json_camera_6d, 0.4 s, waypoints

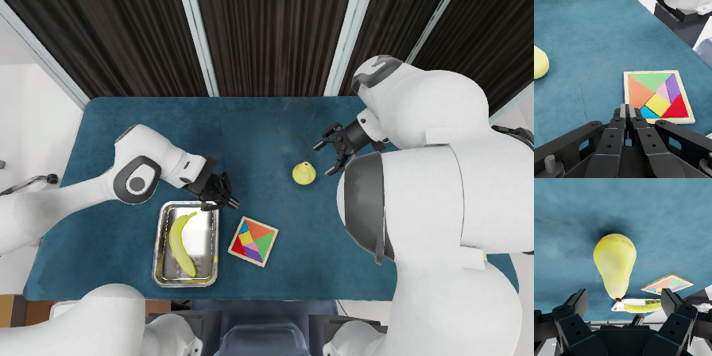R 165 -53 848, -66 51 55, 30 85 -44, 80. L -99 73 819, 69 53 49, -39 84 -38, 1. Camera 877, 0 -40 -92
{"right": {"position": [0.165, -0.053, 0.848], "rotation": [0.692, 0.124, 0.711, 0.296, 0.850, -0.436], "gripper": 0.080}, "left": {"position": [-0.099, 0.073, 0.819], "rotation": [0.616, -0.068, -0.785, -0.386, 0.842, -0.376], "gripper": 0.001}}

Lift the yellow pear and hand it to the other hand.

{"right": {"position": [0.177, -0.056, 0.887], "rotation": [0.624, 0.073, 0.778, 0.377, 0.844, -0.382], "gripper": 0.085}, "left": {"position": [-0.097, 0.072, 0.819], "rotation": [0.613, -0.068, -0.787, -0.386, 0.843, -0.374], "gripper": 0.000}}
